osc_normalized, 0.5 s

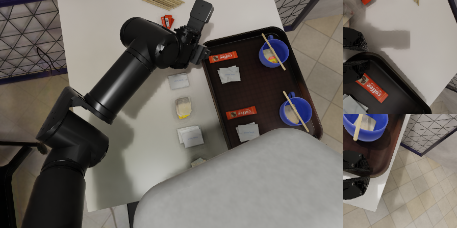R 161 -406 69, 43 -37 -82, -86 -45 -25, 9. L 518 -115 67, 34 -41 -85, -64 -76 11, 16. Camera 163 45 875, 19 -3 -98, -16 -99 0

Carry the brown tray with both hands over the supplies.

[0.028, 0.017, 0.000, 0.006, 0.011, 0.045, 1.00, -0.030, 0.074, 0.002, -0.002, -0.002, 0.049, 1.00]
